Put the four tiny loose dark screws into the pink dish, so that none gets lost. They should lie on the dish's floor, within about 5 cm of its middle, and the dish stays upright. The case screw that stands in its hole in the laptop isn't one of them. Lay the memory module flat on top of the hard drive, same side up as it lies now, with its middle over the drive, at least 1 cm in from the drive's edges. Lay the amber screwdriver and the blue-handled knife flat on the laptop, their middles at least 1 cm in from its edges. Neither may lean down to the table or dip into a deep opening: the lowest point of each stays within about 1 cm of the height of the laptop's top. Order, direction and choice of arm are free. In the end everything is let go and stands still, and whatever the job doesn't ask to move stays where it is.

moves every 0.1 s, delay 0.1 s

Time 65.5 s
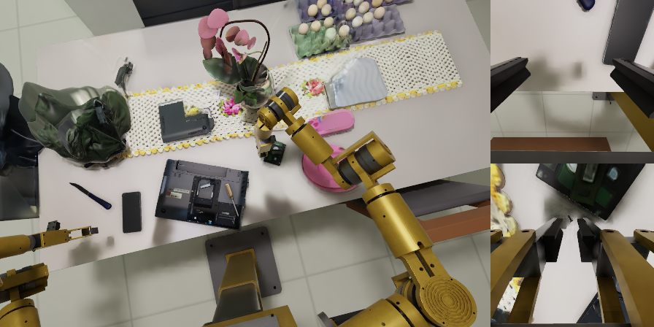C579 R514758314500600500523500403018e569669277 L355732230502600502597498524092e324686195

R500503500
R500503500
R501503500
R500503499
R500503499
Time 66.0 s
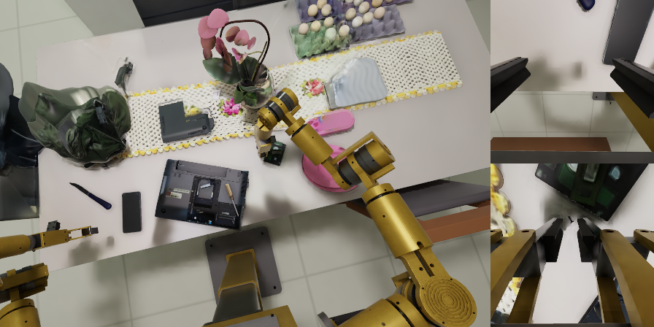C579 R514759314500600500523500403018e569670277 L355732230502600502597498524092e324686195

R500503500
R501503500
R501502499
R500502499
R500502500
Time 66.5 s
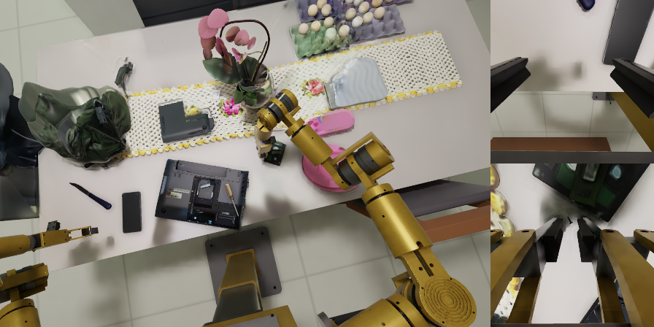C579 R514760314500600500523500403018e569671277 L355732230502600502597498524092e324686195

R500502500
R500502500
R500503500
R500503499
R500502499
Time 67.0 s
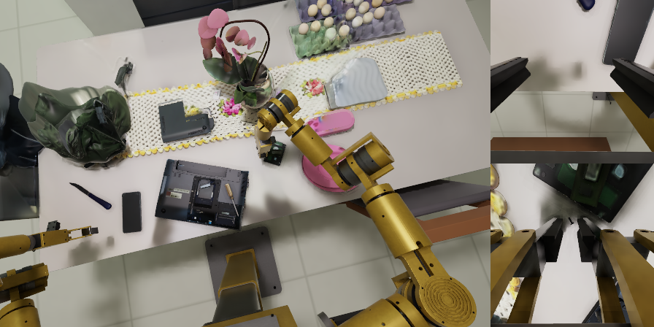C579 R514761315500600500523500403018e569671277 L355732230502600502597498524092e324686195

R500502500
R500500500
R500500500
R500500500
R501499500
R501498500
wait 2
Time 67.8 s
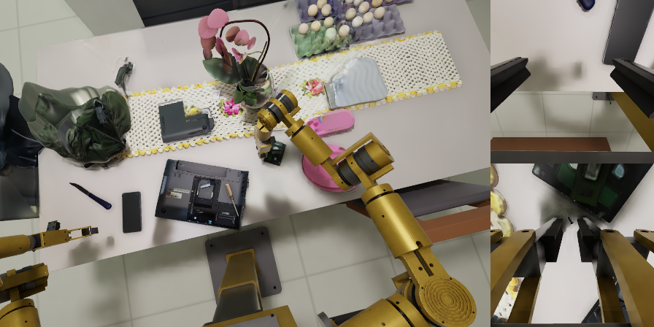C579 R514761314500600500524500403018e569671277 L355732230502600502597498524092e324686195

hold
R500500499500500500482
R500500499500500500482
R500500500500500500491
hold
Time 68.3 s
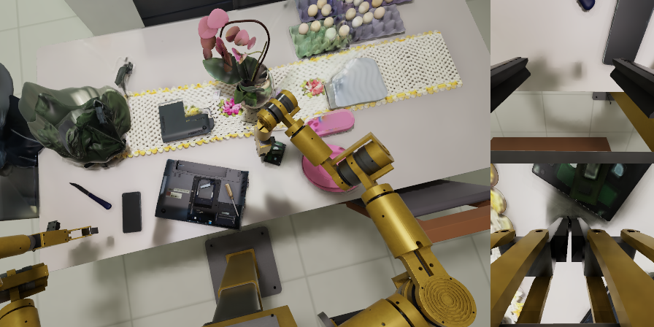C579 R513761314500600500524500403004e569671277 L355732230502600502597498524092e324686195

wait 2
R500492500
R500484500
R519475498
R538470494
R549470496
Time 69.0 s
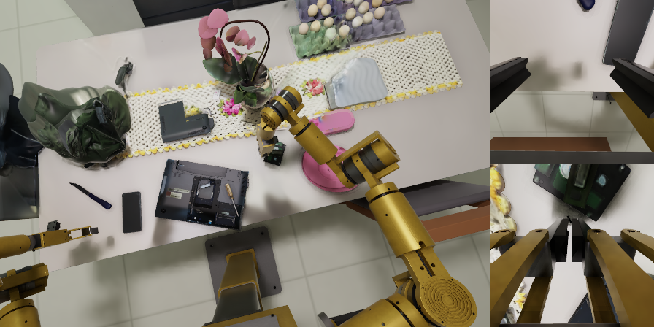C579 R518752312500600499524499403004e574670279 L355732230502600502597498524092e324686195

R550471496
R549470496
R549469495
R549469495
R549469495
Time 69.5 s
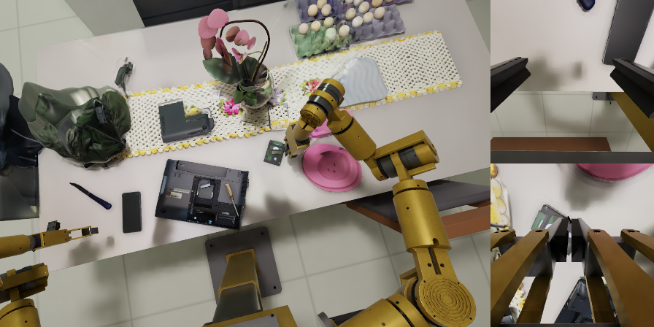C579 R542737307500600499525499403004e596669283 L355732230502600502597498524092e324686195

R529482498
R510495503
hold
hold
R506507501e510503498
R525525502500501501497e533511492
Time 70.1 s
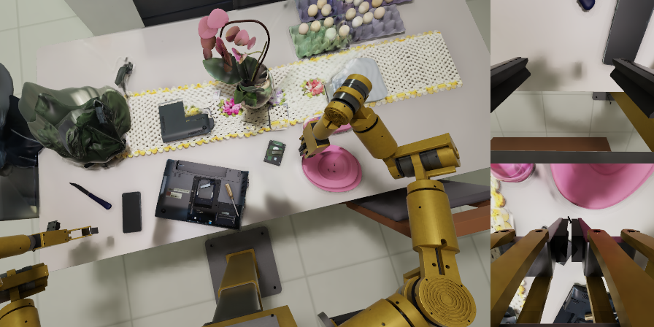C579 R552731307500600500524500403004e609667283 L355732230502600502597498524092e324686195

R550544500500502501497e561516483
R569554492e577513473
R577552483e578503468
R570540478499500497499e566494469
R550524482499500497500e541492478
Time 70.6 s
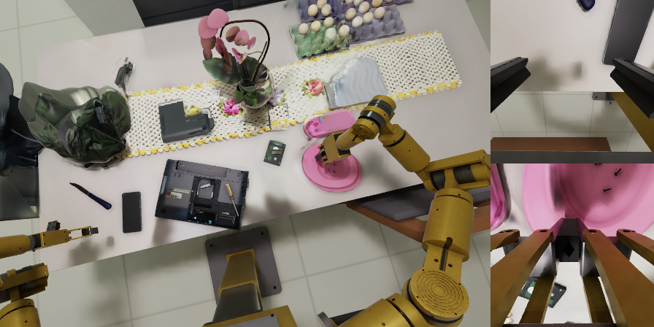C579 R577752304497600500523501403000e635671274 L355732230502600502597498524092e324686195

R524510491e517496491
R507503498
hold
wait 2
R497493502501495496516
R493487505502489492516
